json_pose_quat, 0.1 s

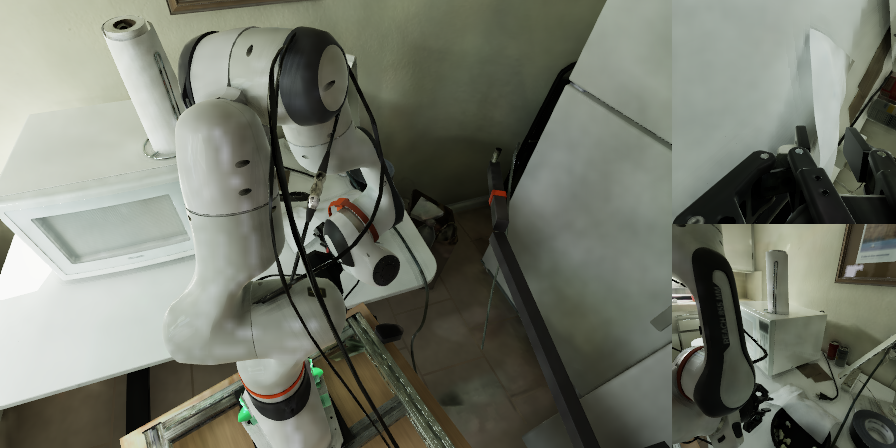R 321 -271 64, 83 0 -56, 54 28 80, 32. Camera -275 27 862, 58 -34 -74, -51 -86 0
{"arm": {"position": [0.321, -0.271, 0.064], "rotation": [0.375, 0.530, 0.706, 0.283], "gripper": 0.032}}

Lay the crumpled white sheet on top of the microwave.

{"arm": {"position": [0.319, -0.271, 0.067], "rotation": [0.385, 0.529, 0.703, 0.280]}}
